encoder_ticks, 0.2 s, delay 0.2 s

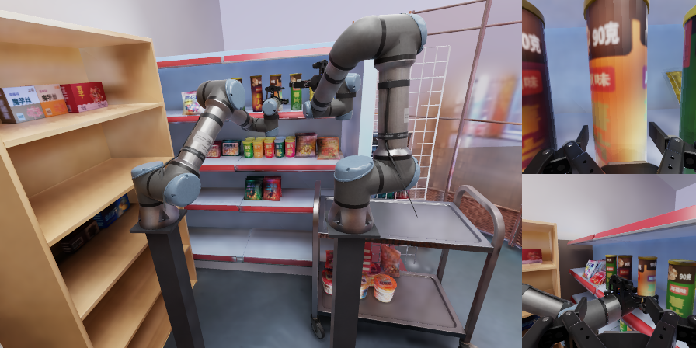R joints -74 -99 -119 38 128 0, 553 -168 162, 59 81 0, 81 -59 0, 88. L joints -115 -140 -70 30 112 0, 818 -52 59, 100 -5 0, -5 -100 0, 87. Camera -821 -194 237, 92 15 -37, 14 -99 -7
1206,927,690,2478,3499,2045,88,739,454,1257,2386,3327,2048,87

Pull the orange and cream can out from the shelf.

1206,927,690,2478,3499,2045,88,739,454,1257,2386,3326,2048,48
